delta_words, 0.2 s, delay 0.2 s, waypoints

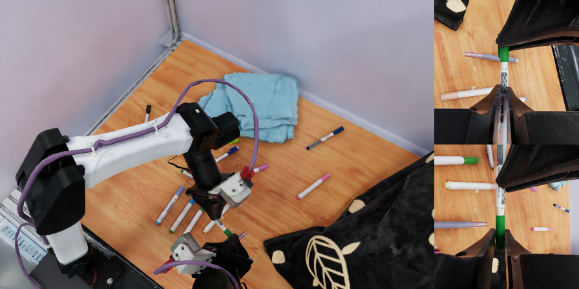R 26 646 74, -13 55 83, 54 -66 52, 10. L -7 642 127, 37 58 -72, -71 -32 -63, 9. Camera 772, -1 90 43, 100 1 0

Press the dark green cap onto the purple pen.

R left 18 up 16 away 10 tipaway 3 ccw 2 tipleft 4 close 10 L right 12 up 8 near 14 tipnear 3 ccw 1 tipright 1 close 9
